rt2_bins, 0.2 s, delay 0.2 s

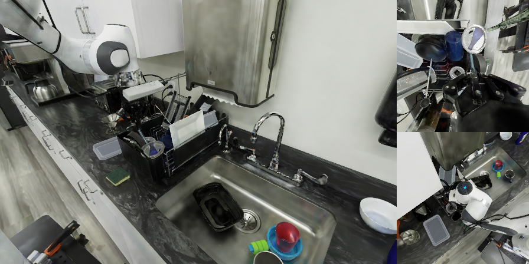R 504 105 376, 0 0 -100, -98 21 0, 9. Camera 67 -451 742, 72 46 -51, 52 -85 -3

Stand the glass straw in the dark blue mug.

0 131 152 155 128 128 128 255
